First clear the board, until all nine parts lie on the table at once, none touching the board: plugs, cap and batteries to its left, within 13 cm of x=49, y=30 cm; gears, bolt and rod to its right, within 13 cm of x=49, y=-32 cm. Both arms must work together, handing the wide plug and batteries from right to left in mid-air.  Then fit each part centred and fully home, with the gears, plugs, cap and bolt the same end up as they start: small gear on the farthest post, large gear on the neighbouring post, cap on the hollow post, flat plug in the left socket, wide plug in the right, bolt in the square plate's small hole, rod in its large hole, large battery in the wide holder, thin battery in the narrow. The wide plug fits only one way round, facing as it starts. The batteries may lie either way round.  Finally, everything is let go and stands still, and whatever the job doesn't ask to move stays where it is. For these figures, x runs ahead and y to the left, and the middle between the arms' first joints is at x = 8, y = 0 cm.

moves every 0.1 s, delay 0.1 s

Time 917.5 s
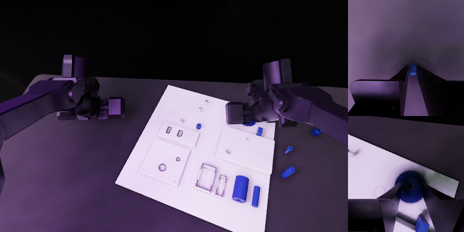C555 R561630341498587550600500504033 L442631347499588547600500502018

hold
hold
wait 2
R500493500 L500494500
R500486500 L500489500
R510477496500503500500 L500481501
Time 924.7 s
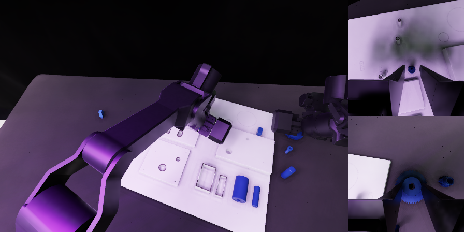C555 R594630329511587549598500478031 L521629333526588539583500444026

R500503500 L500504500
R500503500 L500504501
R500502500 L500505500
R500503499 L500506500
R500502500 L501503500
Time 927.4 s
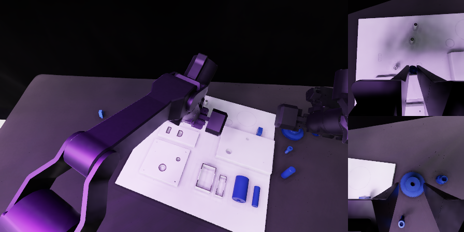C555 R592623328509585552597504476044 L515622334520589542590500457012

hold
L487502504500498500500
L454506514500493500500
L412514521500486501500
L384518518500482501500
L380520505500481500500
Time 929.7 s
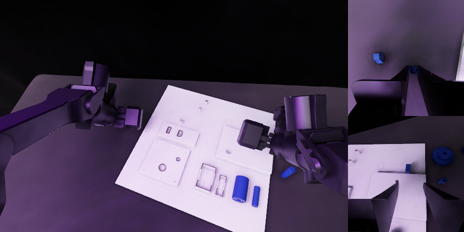C555 R561618311509579561594513469044 L456631340505588546599500488012

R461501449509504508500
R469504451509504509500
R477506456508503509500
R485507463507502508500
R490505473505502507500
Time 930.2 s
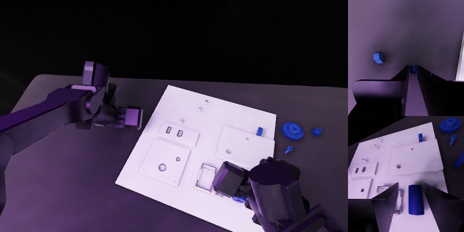C555 R544619288504569572589530467044 L456631340505588546599500488012

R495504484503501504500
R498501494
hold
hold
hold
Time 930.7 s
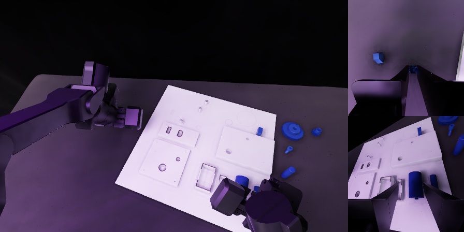C555 R542620282501567575587535467044 L456631340505588546599500488012

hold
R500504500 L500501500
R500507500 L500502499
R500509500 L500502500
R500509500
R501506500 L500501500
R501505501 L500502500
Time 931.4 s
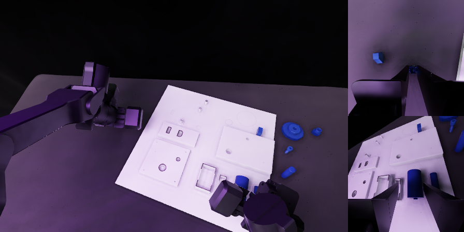C555 R541623282501566575587536467044 L456631340505588547599500488012

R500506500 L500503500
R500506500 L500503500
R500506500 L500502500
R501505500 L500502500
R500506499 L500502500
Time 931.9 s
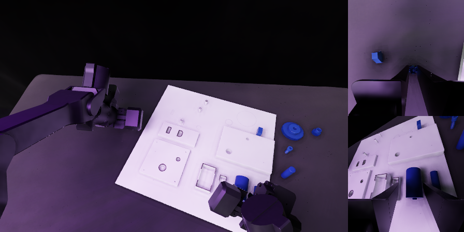C555 R541626282501566575587536467044 L456632340505588547599500488012

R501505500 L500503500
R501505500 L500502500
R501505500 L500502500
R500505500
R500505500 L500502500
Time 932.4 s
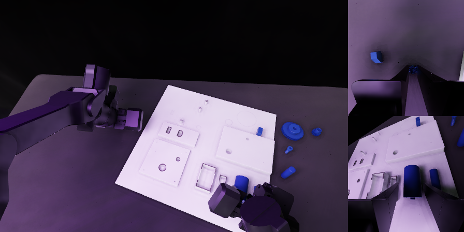C555 R542628282501566575587536467044 L456633340505588547599500488012

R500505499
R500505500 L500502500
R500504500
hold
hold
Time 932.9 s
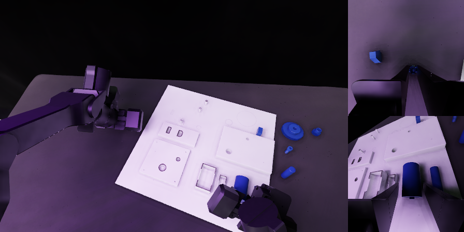C555 R541630282501566575587536467044 L456633340505588547599500488012

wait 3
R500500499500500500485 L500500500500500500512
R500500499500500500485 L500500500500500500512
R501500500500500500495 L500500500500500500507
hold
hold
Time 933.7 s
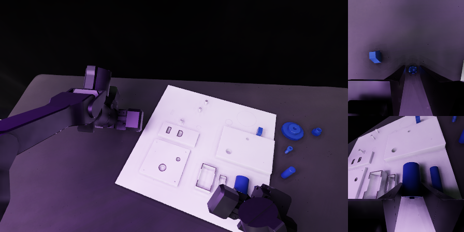C555 R542630282501566575587536467032 L457633340505588547599500488024

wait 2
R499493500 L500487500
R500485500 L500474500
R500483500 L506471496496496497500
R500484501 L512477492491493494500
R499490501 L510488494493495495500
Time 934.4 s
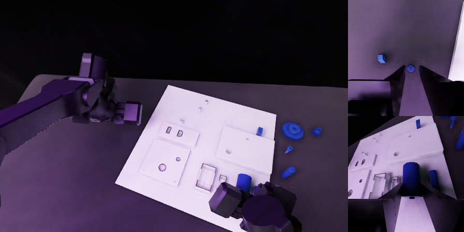C555 R542625282501567575587535467032 L458625339506590543600498491024

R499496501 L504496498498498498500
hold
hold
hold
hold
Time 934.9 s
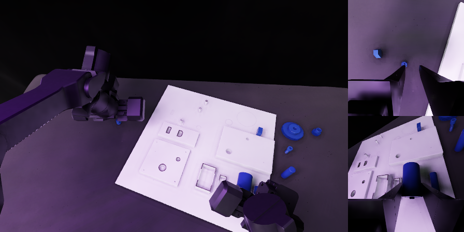C555 R542624282501567575587535467032 L460623338507592540600494494024

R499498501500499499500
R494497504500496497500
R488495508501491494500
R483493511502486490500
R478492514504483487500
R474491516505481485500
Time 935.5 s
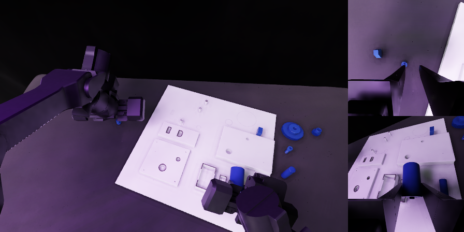C555 R537621286497565576594527480032 L460623338507592540600494495024

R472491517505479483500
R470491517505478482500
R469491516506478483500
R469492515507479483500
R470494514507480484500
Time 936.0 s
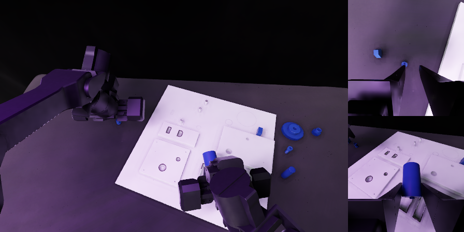C555 R522617295487561578598498518032 L460623338507592540600494495024

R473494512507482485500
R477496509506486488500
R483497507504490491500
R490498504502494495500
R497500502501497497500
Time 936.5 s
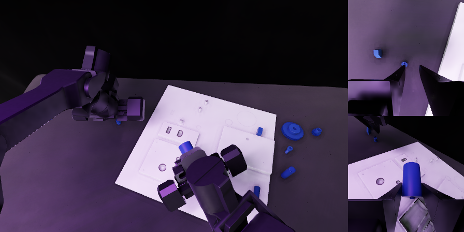C555 R511615300479557579588476541032 L460623338507591540600494495024

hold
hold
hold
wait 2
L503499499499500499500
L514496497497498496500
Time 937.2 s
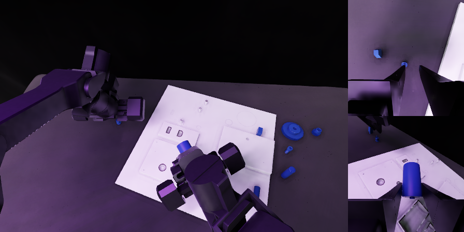C555 R510615300478557579587475542032 L460623338507592540600494495024

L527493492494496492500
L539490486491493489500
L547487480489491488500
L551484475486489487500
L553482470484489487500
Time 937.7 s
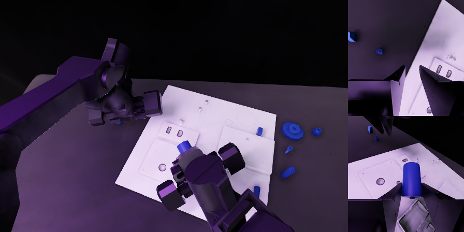C555 R510615300478557579587474542032 L476618331517594528598480508024

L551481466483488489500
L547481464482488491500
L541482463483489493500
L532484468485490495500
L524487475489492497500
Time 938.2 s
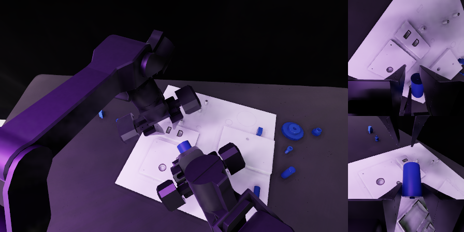C555 R510615300478557579587474542032 L499608314527596505590473535024

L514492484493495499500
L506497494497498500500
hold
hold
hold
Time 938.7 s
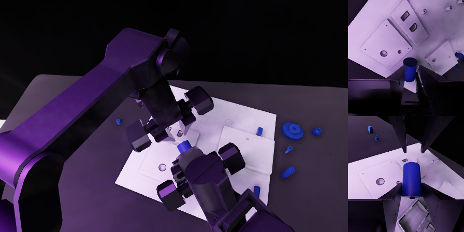C555 R510615300478557579587474542032 L504605309528596499587475543024

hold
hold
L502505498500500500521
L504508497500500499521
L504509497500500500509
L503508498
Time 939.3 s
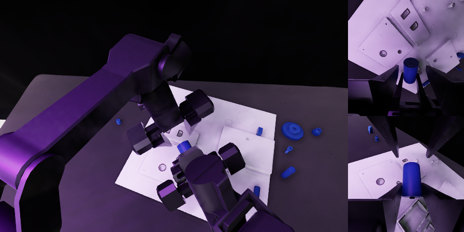C555 R510615300478557579587474542032 L505608308529596499587475542046

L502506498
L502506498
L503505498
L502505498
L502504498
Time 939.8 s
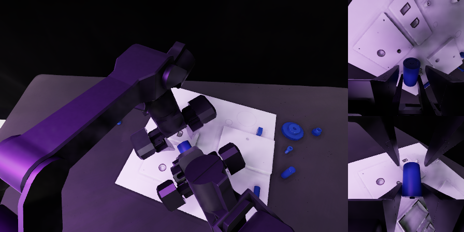C555 R510615300478557579587474542032 L506611307528596498587475542045

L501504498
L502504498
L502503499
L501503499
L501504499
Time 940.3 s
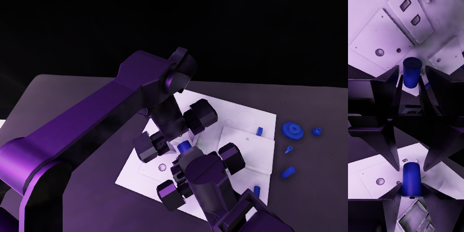C555 R510615300478557579587474542032 L507613306528596499587475542045

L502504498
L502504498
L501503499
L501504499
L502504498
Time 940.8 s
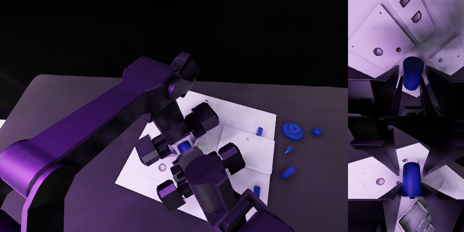C555 R510615300478557579587474542032 L508615305528596498587475542045

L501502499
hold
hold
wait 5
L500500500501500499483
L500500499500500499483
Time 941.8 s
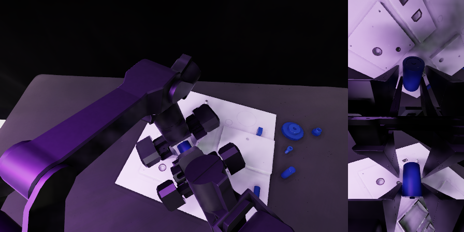C555 R510615300478557579587474542032 L509615304528596499587475542039

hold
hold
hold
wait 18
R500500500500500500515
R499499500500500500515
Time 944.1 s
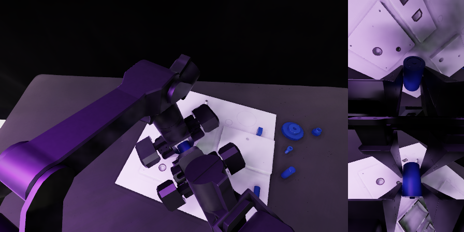C555 R511615300478557579587474542034 L508615304529596499587474543032

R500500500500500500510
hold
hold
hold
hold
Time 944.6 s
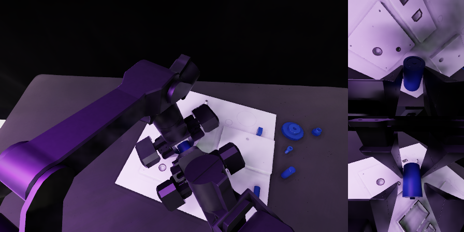C555 R510615300478557579587474542046 L508615304529596499587474543032

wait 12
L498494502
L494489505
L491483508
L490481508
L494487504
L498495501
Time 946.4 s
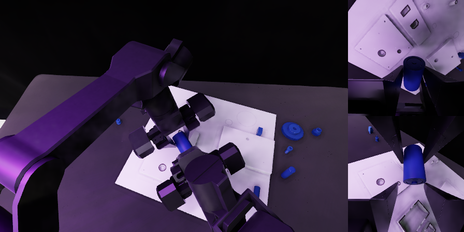C555 R510615300478557579587474542046 L505608307529596499587474543032

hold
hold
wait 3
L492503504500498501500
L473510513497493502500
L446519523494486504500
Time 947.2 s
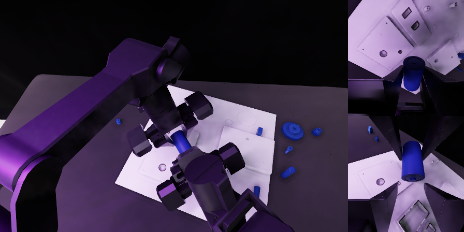C555 R510615300478557579587474542046 L503609308529596499586475545032

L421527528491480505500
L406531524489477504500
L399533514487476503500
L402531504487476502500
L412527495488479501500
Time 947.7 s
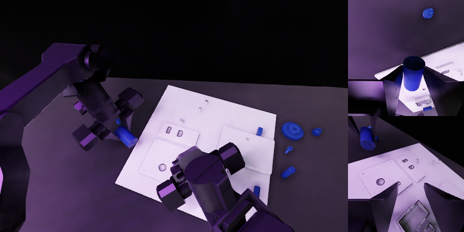C555 R510615300478557579587474542046 L461623320524597492565490576032

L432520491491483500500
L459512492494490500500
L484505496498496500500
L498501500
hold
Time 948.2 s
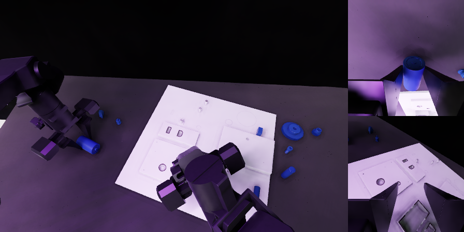C555 R510615300478557579587474542046 L437630317526596485548500588032

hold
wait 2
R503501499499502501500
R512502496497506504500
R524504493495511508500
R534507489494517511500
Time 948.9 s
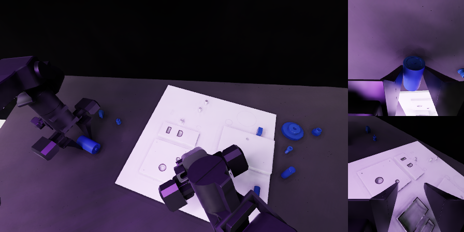C555 R513615299480558579590478538046 L437630317526596486548500588032

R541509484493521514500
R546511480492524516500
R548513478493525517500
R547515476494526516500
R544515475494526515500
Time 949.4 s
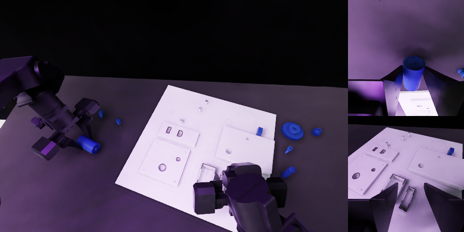C555 R535620289496564577600505501046 L437630318526596486548500588032

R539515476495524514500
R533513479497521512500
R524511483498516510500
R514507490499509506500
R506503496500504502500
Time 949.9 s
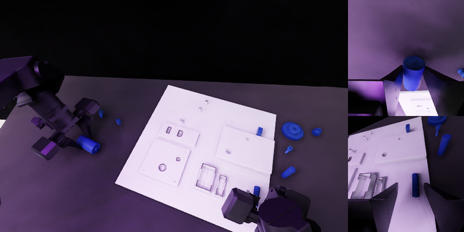C555 R551626279509569572591525466046 L437630318526596486548500588032

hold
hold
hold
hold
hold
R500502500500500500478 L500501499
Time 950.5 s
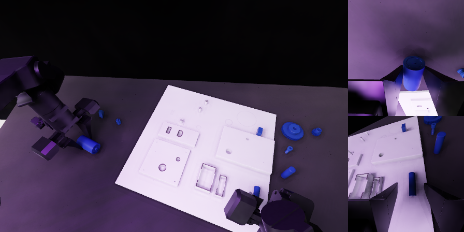C555 R551627278510569572590525464046 L437630318526596486548500588032

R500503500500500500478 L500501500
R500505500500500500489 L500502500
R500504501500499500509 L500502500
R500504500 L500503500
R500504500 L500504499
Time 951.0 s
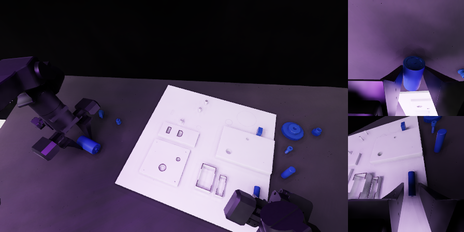C555 R552628278509569572590526464024 L437630318526596486548500588032

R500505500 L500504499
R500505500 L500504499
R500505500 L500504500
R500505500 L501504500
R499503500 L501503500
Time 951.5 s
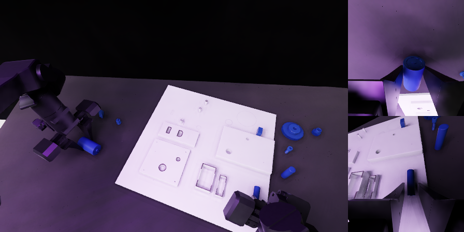C555 R552631278509569572590526464023 L437632318526596486548500588032

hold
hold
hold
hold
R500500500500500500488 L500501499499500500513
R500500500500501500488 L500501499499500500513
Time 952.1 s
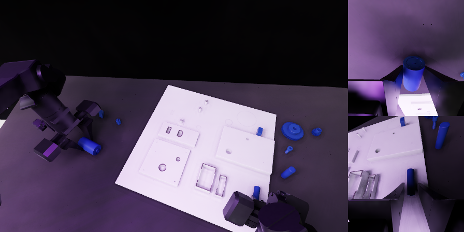C555 R551631278509569572590526465019 L437632318526596486548500588034

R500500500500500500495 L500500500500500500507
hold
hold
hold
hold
